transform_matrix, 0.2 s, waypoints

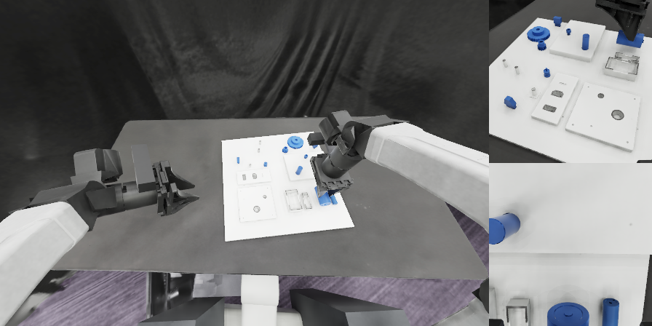R 348 -194 56, 11 0 -99, 5 -100 1, 27. L 344 182 130, 37 -82 -43, -91 -41 0, 35. Camera 157 37 547, 54 1 -84, -4 -100 -4
right matrix: 0.993 0.047 0.109 0.348 0.047 -0.999 -0.001 -0.194 0.109 0.006 -0.994 0.056; gripper: 0.027
left matrix: 0.176 -0.912 0.371 0.344 -0.394 -0.410 -0.822 0.182 0.902 -0.001 -0.432 0.130; gripper: 0.035

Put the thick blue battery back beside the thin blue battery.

right matrix: 0.995 0.057 0.080 0.346 0.058 -0.998 0.001 -0.195 0.079 0.004 -0.997 0.042; gripper: 0.000
left matrix: 0.174 -0.912 0.371 0.344 -0.394 -0.410 -0.822 0.182 0.902 -0.003 -0.431 0.130; gripper: 0.036
